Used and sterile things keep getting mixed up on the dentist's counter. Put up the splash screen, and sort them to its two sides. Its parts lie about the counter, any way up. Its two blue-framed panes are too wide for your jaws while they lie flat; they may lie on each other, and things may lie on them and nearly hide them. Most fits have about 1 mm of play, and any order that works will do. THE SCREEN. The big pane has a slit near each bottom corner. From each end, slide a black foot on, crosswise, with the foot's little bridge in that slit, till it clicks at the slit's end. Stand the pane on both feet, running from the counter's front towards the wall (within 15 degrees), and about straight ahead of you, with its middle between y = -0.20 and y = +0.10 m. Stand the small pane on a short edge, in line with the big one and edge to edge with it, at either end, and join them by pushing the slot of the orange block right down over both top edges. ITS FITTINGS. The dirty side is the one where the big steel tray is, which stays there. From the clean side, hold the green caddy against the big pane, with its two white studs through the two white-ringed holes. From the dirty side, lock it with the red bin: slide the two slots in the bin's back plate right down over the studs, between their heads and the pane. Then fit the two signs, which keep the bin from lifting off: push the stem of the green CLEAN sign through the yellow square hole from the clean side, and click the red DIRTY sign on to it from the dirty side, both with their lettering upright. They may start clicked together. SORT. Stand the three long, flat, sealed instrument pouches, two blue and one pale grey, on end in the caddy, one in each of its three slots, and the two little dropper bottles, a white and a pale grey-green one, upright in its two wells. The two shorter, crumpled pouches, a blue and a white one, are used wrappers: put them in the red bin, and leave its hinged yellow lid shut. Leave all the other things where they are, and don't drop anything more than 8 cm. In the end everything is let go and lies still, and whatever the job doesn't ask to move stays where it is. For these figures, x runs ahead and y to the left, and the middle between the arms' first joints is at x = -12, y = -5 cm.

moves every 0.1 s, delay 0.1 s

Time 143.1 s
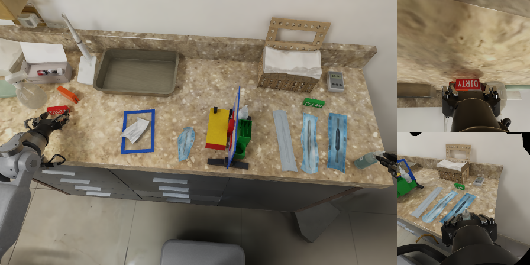C564 R641683320471565570592498540021e625623183 L364702368493552585401503490072e365673215

R499470500 L501470500
R494457502501498500490 L512461501502504500490
R488456502501496499490 L521465499502508500490
R482462503502495499490 L530477496501511500490e499484496
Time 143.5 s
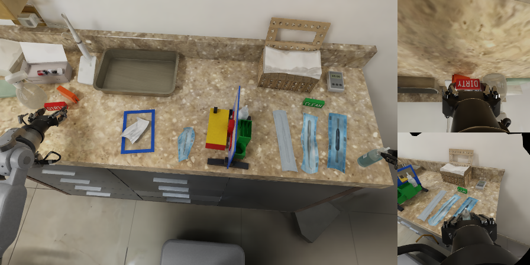C564 R637673319468566568591500542021e623620183 L367693367496552585400503494072e365675216

R479467503502494499490 L533484495501512501490
R477471502501493499490e487483507 L535490494500512501490
R488480502501496499490e488484506 L521496496499507500490
R487483503502496499490 L521495497499507500490e500503502
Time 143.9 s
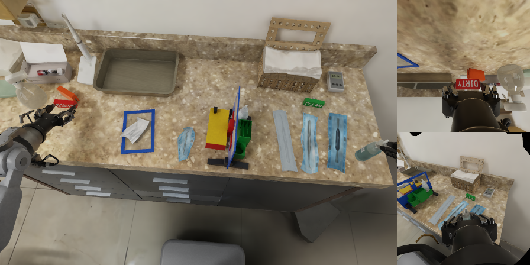C564 R628661320462565566586499550021e620615185 L380687365510552585401502510072e365670214

R479482502502494500490 L530490496500511500490
R472475502502492499490 L535487495501512500490
R483483502501495499490 L522492497501507500490
R483487503501495499490 L523494497500508500490
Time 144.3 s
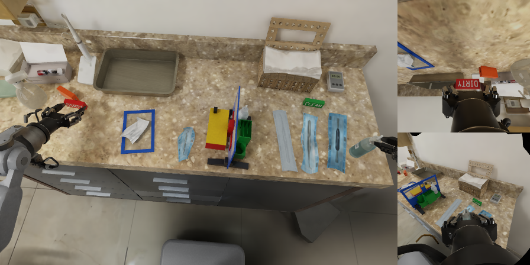C564 R619655320457565563582498558021e617612187 L390684363521552583403502523072e365672215

R475488502502493500490 L530492495500511500490
R468484503502491499490 L535490494500512500490
R480490502501495499490e494493504 L521493497500507500490
R479493502502494499490 L522493497499507500490
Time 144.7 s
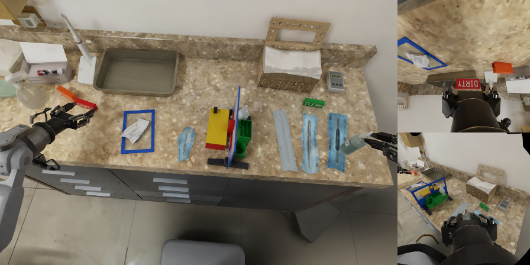C564 R609651321452564560576497565021e616610189 L401682361532551580407502537072e365672216

R471496501502492500490 L530492495499511500490
R463496501501490500490 L536489495499512501490
R477496501501494499490 L520492498499507501490
R478496502501494499490 L520491497499507500490
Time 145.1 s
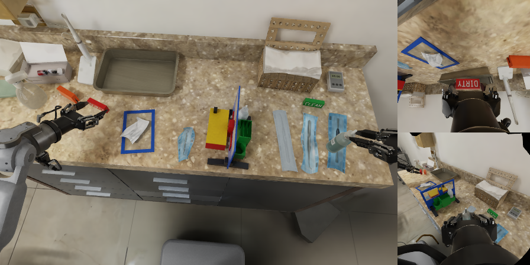C564 R598650321446564555569495573021e615609191 L413679359543551574413501550072e365671219

R470496502502491500490 L527490495499510500490
R462497502502489500490e504502510 L535489495499512500490
R477498501501494499490 L520492498500507500490
R477498501501494500490 L519493498500507501490
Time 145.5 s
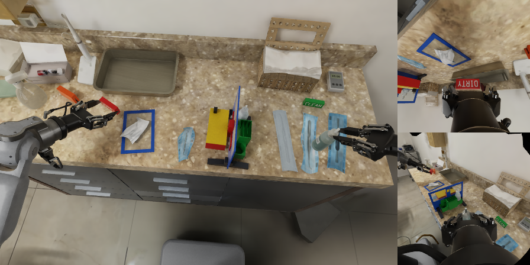C564 R587649321441563550560494580021e615608194 L424676357553552567421502561072e366669223

R469498502502491500490 L526492495500510500490
R462498502502489499490 L535490494500512500490
R477498501501494499490 L519494498500507500490
R477498501501494500490e503503509 L520492498500507500490
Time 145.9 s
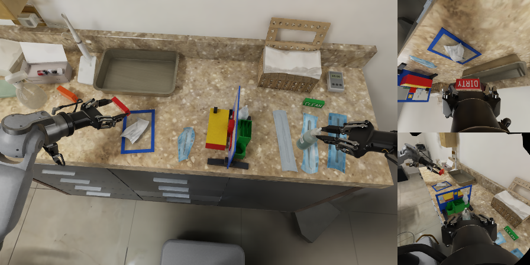C564 R576649322436563544551492586021e615608197 L434674356561553559429502571072e367667228

R469499502501491500490e503503513 L527490496500510500490
R462500501501489500490 L536488494501512499490
R478500501501494500490 L520492498501507499490
R478500501502494500490 L519493498500507500490e504489510
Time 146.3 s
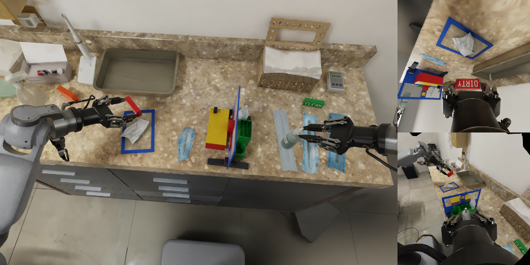C564 R565650322432563537541492591021e615608202 L445671354568553550440502580072e369666234

R470501502502492499490 L527491496500510500490e506486516
R462503501501490499490 L535489494500512500490
R477501502501494500490e500501513 L520493498500507500490
R479504502501494500490e502504513 L519494498500507500490
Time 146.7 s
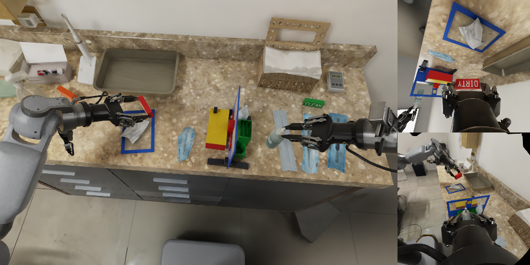C564 R552651322429563530530490595021e613606208 L457668352575553540452502588072e372662241

R472505502502492500490 L526492496500510500490
R465507502502490500490 L535490495500513500490
R478504501501494500490 L520494498500507500490
R482506501501496500490 L519494498500506500490e508487510
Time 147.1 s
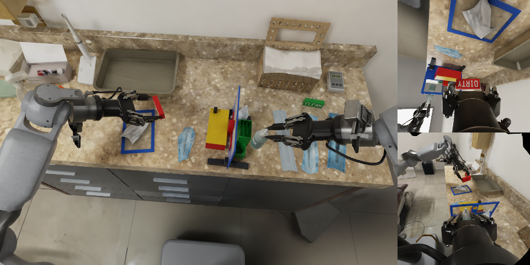C564 R542654322426563523520488597021e612606214 L467665350579553529464502593072e375659248

R478508502502494500490 L526492496500510500490e512483515
R472512501501492499490 L535491494500513500490
R484506501500496500490 L519494499500507500490
R492507501e504506506 L519494499500506500490
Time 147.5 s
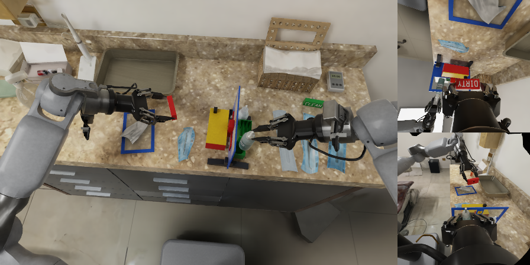C564 R533659323425564517512488599021e610606220 L479662348583553517478502598072e381653256

R494511502e507507505 L526491496500510500490
R492516501501499500490 L535491494500513500490
R495508500 L519494499500506500490e513486511
R498500500 L519497499500505500490e513486510
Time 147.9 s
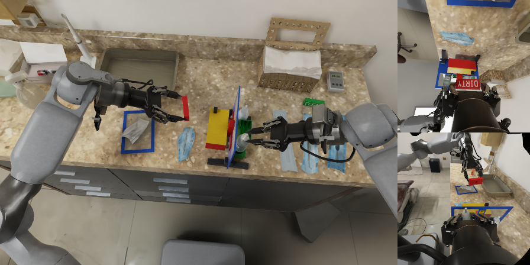C564 R531664323425564517511487599021e611607222 L490660345584553505492502600072e388650263

R499497501 L527497497500509500490
R500496502 L534498494500511500490
R500496502 L532504497500508500490
R500497501 L531510498499506499490
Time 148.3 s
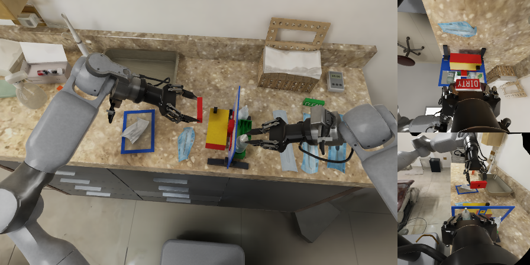C564 R530665323425564516511487599021e611607222 L499659344584554497503502600072e394646269

L531511496499506499490
L518507498500504500490
L513506499e507495504
L512507500500501499490e506496503
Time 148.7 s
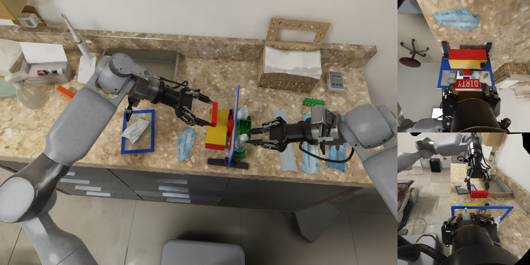C564 R530664323425564517511487599021e611607222 L511663343584554490511502599072e401646274

L513510498500502500490
L512508498
L510507498499502500490
L508505498
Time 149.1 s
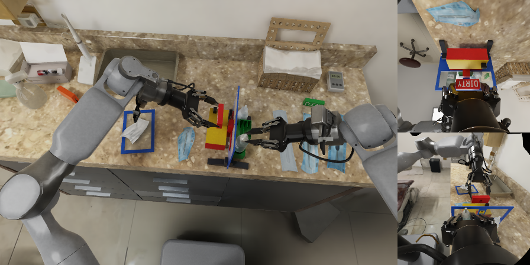C564 R530664323425564517511487599021e611607222 L516665342584554488513502599072e403645276

L506504500
L505504501
L506504500
L507504498500501500490
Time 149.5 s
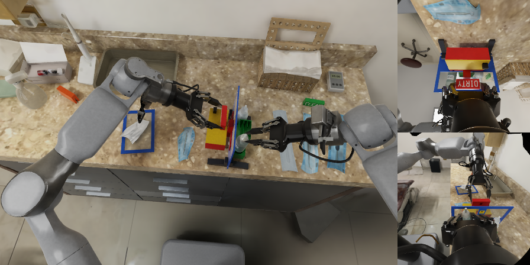C564 R530664323425564517511487599021e611607222 L519667342583554487514502599072e404646277

L504503498
L501501499
L500501500
hold
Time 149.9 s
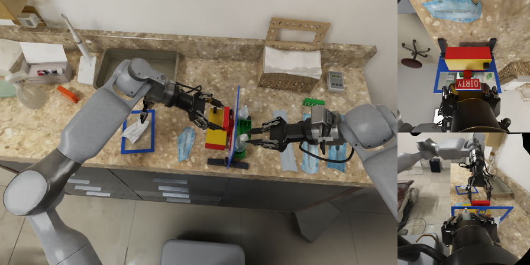C564 R530664323425564517511487599021e611608222 L520668341583554486515502599072e405646278

R501503501
R501506502500500501490
R501506501
R501507499
R500507499
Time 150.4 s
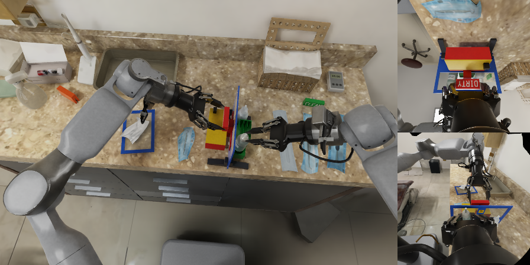C564 R531665324424563517511486598021e612608223 L520668341583554486515502599072e405646278

R500507498
R499506497
R499506496
R500505497
